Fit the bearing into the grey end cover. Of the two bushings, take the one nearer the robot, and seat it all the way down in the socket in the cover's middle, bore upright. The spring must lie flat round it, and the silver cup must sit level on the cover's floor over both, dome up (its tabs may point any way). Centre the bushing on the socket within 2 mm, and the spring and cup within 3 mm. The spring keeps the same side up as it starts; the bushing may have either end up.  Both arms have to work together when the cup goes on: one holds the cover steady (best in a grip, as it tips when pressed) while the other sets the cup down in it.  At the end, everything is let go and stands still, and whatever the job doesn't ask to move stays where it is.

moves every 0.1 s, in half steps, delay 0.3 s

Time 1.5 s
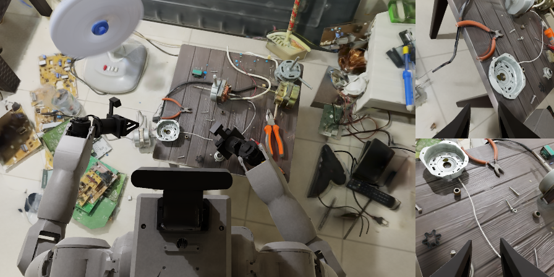C570 R503827375450570551561486578031e581808253 L430831390577557529563444445030e372802267

R431502538489458484500e498468645 L478486528
R427502538486456483500e488464652 L487490514
R421502540485452481500e476460658 L495502503
R419502541485452481500e464456659 L503504501e480482506
R434498538490462485500e467464628 L500502500e472474509
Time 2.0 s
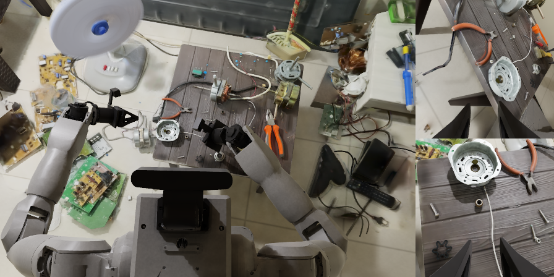C570 R490830377446579530537491592031e584804276 L428831396582554517553437443030e362793281

R432498535491464487500e458466619 L494500499
R438498533492468488500e455470604 L485490513
R450498533494474492500e456476584 L497492507
R463492531498484497500 L505502497e474472511
R478498520500494500500 L504508495e469468512
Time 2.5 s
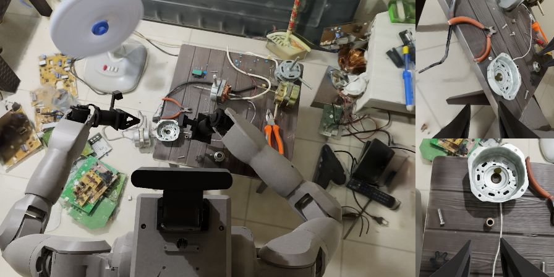C570 R480834380450586507511499599031e581798296 L429832395582554516553437443030e360791281

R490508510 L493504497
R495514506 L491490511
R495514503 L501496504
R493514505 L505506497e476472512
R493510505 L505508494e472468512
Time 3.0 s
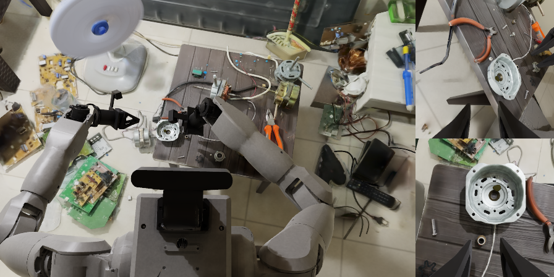C570 R473833384452588500500500600031e575795307 L429832395582554516553437443030e356788282

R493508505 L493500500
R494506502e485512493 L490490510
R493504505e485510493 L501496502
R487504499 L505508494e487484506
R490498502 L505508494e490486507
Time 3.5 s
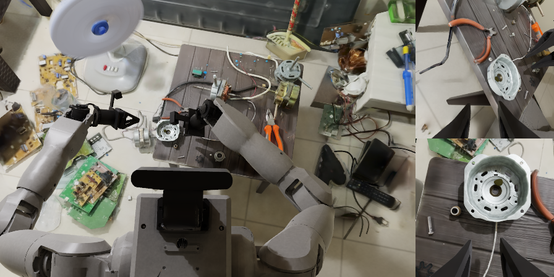C570 R475837384453588500501500600031e575796306 L429831396583554516553437443030e353784284

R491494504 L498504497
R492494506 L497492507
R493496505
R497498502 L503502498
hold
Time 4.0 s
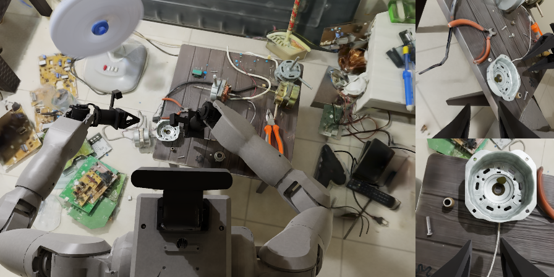C570 R474839383453588500500501600031e574797304 L429832395583554516552436443030e352783285

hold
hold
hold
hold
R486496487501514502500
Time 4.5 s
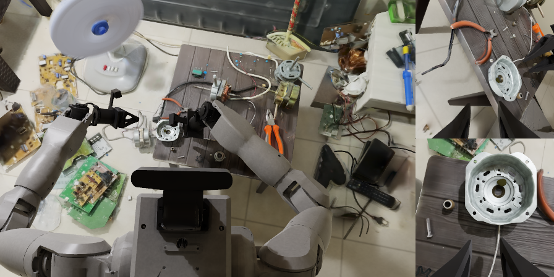C570 R474839383453588500500501600031e573798304 L429832396582554516553437443030e352782285

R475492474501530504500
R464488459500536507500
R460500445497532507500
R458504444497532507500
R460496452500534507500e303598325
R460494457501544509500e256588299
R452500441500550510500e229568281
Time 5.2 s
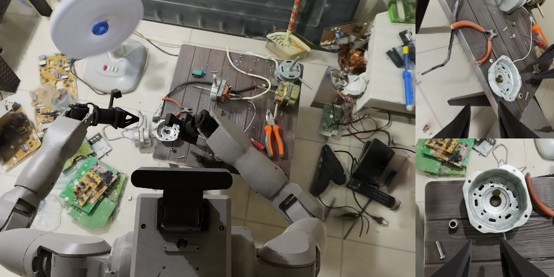C570 R469836379452587513525499597031e567805293 L429832396582554516553437443030e352782285

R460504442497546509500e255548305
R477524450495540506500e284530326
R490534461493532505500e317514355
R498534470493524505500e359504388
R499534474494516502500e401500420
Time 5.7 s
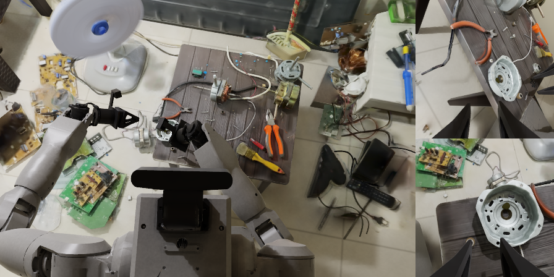C570 R462834375451584523539497592031e543816274 L429832396582554516553437443030e352782285

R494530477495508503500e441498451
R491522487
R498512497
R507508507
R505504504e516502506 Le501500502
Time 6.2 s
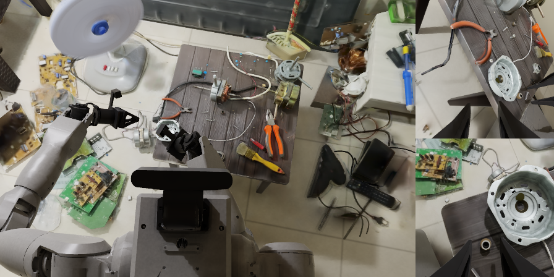C570 R460840370452584526549501587031e521818256 L429832396582554516553437443030e352782285

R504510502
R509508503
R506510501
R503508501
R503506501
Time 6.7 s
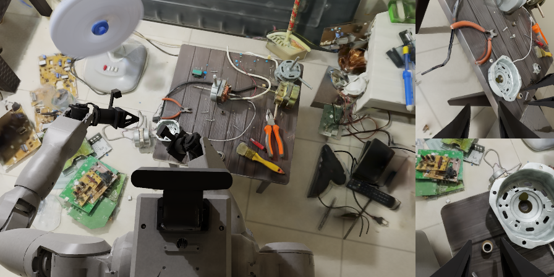C570 R461842371452583527550501587031e522818256 L429832396582554516553437443030e352782285

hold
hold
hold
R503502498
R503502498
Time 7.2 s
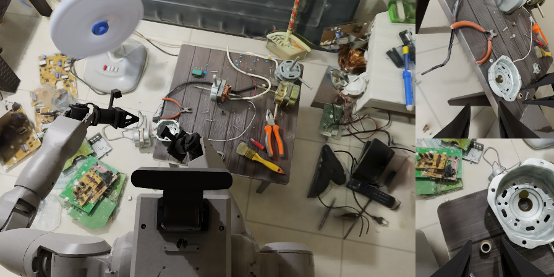C570 R461843371452584527550501587031e522818256 L429832396582554516553437443030e352782285

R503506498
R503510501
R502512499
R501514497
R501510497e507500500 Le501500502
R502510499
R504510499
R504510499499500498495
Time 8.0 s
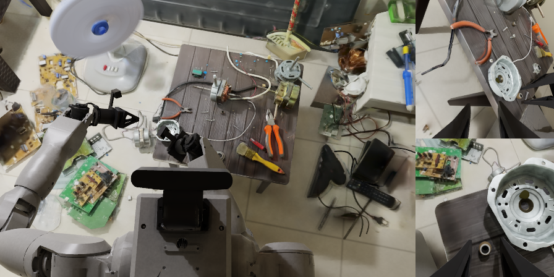C570 R461844371452583527549500587031e522818256 L429832396582554516553437443030e352782285

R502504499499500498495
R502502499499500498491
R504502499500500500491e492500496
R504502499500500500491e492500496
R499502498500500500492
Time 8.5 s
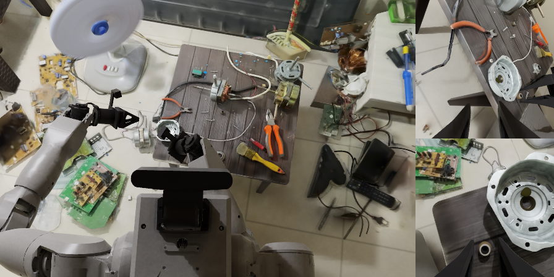C570 R461846371452584527550500587025e523818255 L429832396582554516553437443030e352782285

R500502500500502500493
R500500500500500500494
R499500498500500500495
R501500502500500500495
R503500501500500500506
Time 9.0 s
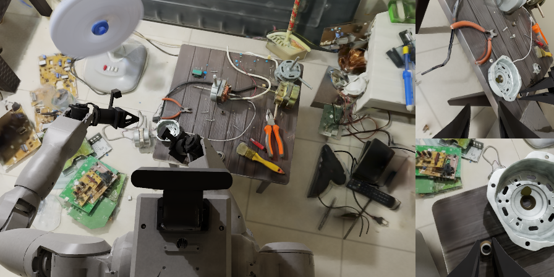C570 R461846371452584527549500587013e523818255 L429832396582554516553437443030e352782285

hold
hold
hold
hold
R500470500
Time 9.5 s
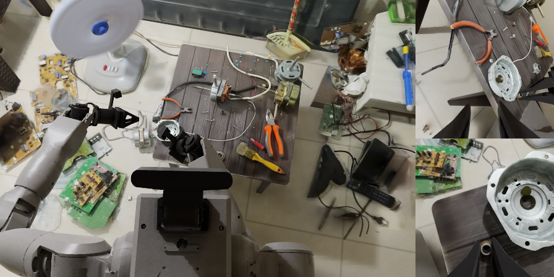C570 R461846371452584527549500587013e523818256 L429832396582554516553437443030e352782285

R500440500
R495422521502484499500
R490422541504468499500e519496591
R494436572506464498500e510488617
R490452584506468498500
R485472559503476498500
R486482554502474499500
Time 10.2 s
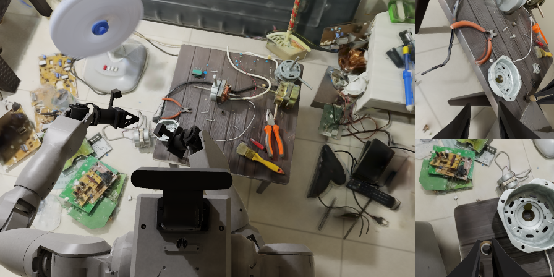C570 R459835372448584518536503593013e526817265 L429832396582554516553437443030e352782285

R483488553501472502500
R485500545500476500500
R494510526502490499500e527486547
R497518509e533494523
R504522499
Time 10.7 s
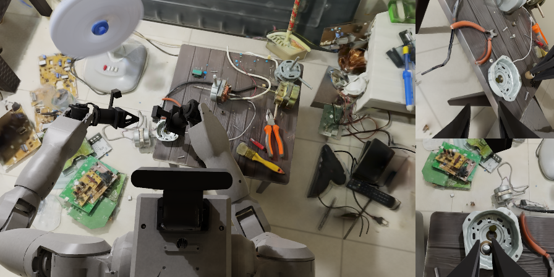C570 R457830387446584507514501599013e527813286 L429832396582554516553437443030e352782285

R512522506
R507522503
R502520499e515500504
R500512500e516498506
R507512503
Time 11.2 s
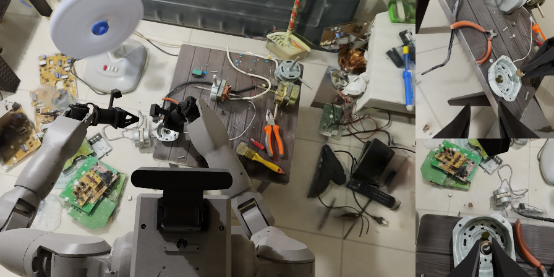C570 R455832389446584506510500599013e530812291 L429832396582554516553437443030e352782285

R504514502
R500512500
R499508498
R499508498
hold
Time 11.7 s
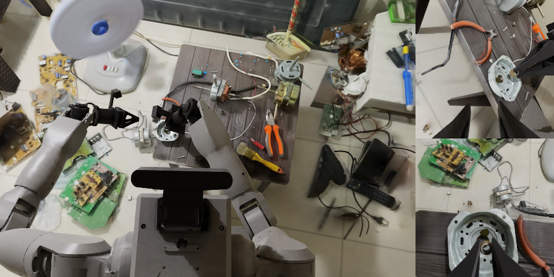C570 R456836389446584506511500599013e532812290 L429832396582554516553437443030e352782285

Re507498507
Re509498506
hold
hold
hold
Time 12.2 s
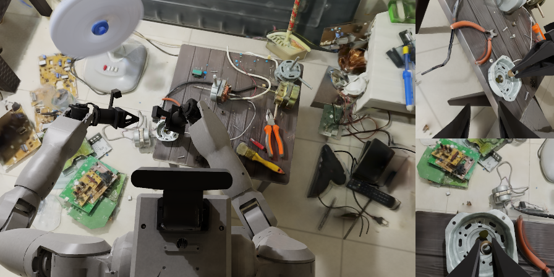C570 R456837389446584506511499599013e532812290 L429832396582554516553437443030e352782285

hold
R503506501
R502512499
R502514496
R502514496
R502514496
R501516497
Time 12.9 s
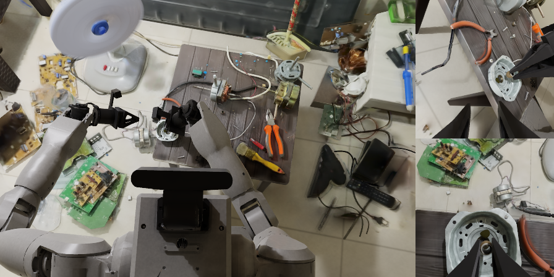C570 R456839389446584506511500599013e533812290 L429832396582554516553437443030e352782285

R501518497
R499516498
R498514497
R496514498
R496516498
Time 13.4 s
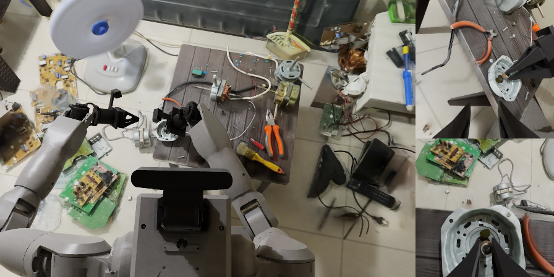C570 R456842389446584506511499599013e533812289 L429832396582554516553437443030e352782285

R496514498
R500500500
R500500500
hold
hold
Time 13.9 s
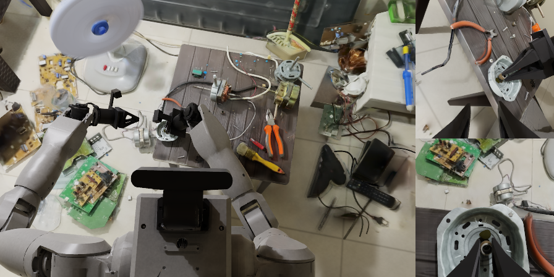C570 R456844389445584506510499599013e533812289 L429832396582554516553437443030e352782285

R500498500
R500494500
R499492496
R499490491
R498492494
R496494498
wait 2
R499504498
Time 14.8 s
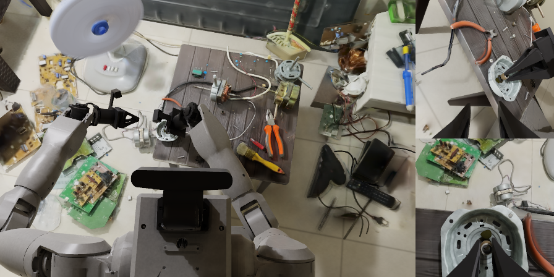C570 R456843389445584506511499599013e533812289 L429832396582554516553437443030e352782285

R499510498
R499512498
R499514498
R499514498
R499512498
R499510498
R499508498
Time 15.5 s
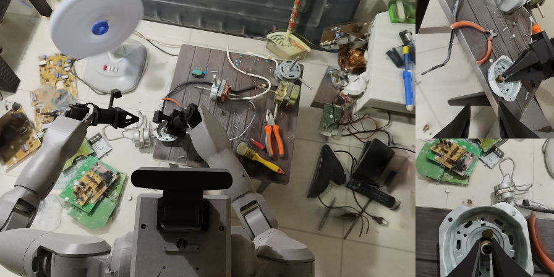C570 R456845388446584506511500599013e533813288 L429832396582554516553437443030e352782285

R499508498
R500500500
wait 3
R500496500
R500492500
R500490500
R501488502
R501490502
R498490501
